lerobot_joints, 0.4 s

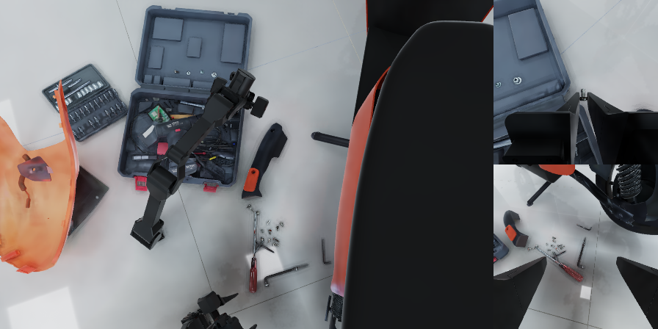R joints -1 36 64 -68 -2 -1, 177 -162 273, 76 2 -65, 2 -100 -1, 86. L joints 23 128 113 -41 -6 -7, 515 405 113, 47 32 -82, 54 -84 -1, 7. Camera 296 23 1217, 9 15 -98, 86 -51 0
{"right_j1.pos": -0.7, "right_j2.pos": 35.6, "right_j3.pos": 63.6, "right_j4.pos": -68.2, "right_j5.pos": -1.8, "right_j6.pos": -1.0, "right_grip.pos": 100, "left_j1.pos": 23.2, "left_j2.pos": 127.9, "left_j3.pos": 113.1, "left_j4.pos": -41.0, "left_j5.pos": -6.1, "left_j6.pos": -7.4, "left_grip.pos": 9}

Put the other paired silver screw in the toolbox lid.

{"right_j1.pos": -0.7, "right_j2.pos": 35.6, "right_j3.pos": 63.6, "right_j4.pos": -68.2, "right_j5.pos": -1.8, "right_j6.pos": -1.0, "right_grip.pos": 100, "left_j1.pos": 34.5, "left_j2.pos": 138.2, "left_j3.pos": 127.3, "left_j4.pos": -42.0, "left_j5.pos": -1.1, "left_j6.pos": -1.0, "left_grip.pos": 0}
